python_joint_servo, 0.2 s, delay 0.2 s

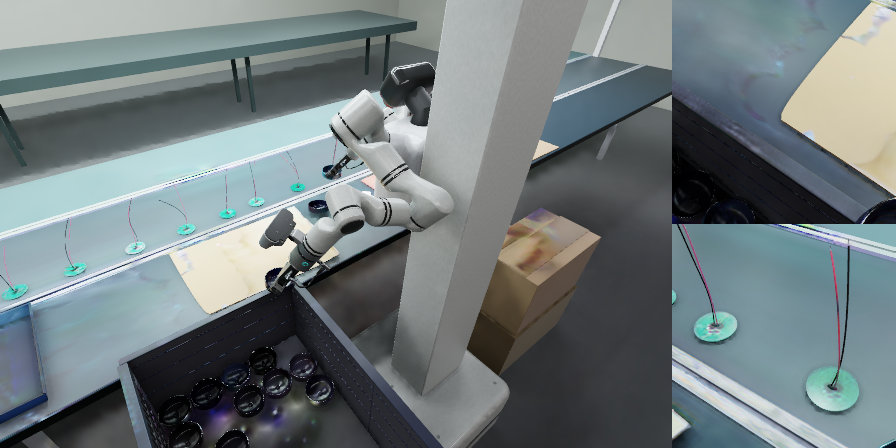R joints 66 98 -150 -105 -156 -67 254, 376 41 87, 55 36 -76, 56 -83 1, 3. L joints 69 -122 29 115 97 85 -137, -36 494 116, 45 33 -83, 60 -80 0, 3. Camera -635 742 790, 64 -47 -60, -59 -81 0
right.servo_j([1.145, 1.711, -2.625, -1.829, -2.727, -1.164, 4.430])
right.gripper.move(0.003)
left.servo_j([1.200, -2.123, 0.501, 2.011, 1.699, 1.491, -2.398])
left.gripper.move(0.003)

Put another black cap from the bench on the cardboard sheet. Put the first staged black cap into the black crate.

right.servo_j([1.166, 1.744, -2.619, -1.809, -2.675, -1.056, 4.265])
right.gripper.move(0.000)
left.servo_j([1.245, -2.142, 0.554, 1.947, 1.788, 1.364, -2.520])
left.gripper.move(0.000)
